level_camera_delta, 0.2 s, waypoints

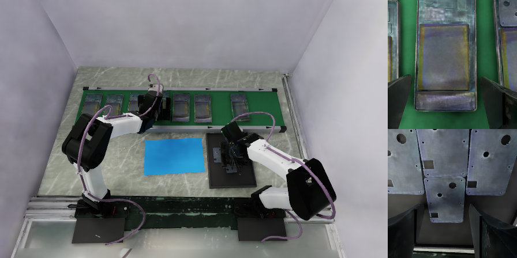R 192 936 364, -2 97 26, 100 0 6, 60. L -141 904 611, 4 59 81, 100 2 -6, 86. Camera 962, 3 87 49, 100 -3 0

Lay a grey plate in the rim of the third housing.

R500500500500500500501 L499503500498499501501
